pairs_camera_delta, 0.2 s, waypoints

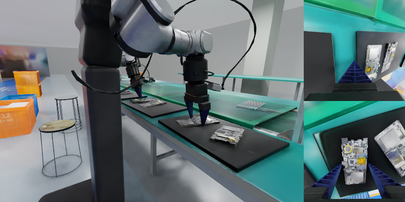R 182 75 605, 17 95 26, 23 22 -95, 86. L -75 -24 1046, 34 94 -3, 53 -22 -82, 0. Camera 232, 0 -97 -23

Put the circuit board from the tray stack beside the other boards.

R: position x=+0 y=-2 z=-2 rotation rx=+0.0 ry=+0.0 rz=+0.0 grip=-1 | L: position x=+0 y=+0 z=+0 rotation rx=+0.1 ry=+0.1 rz=-0.1
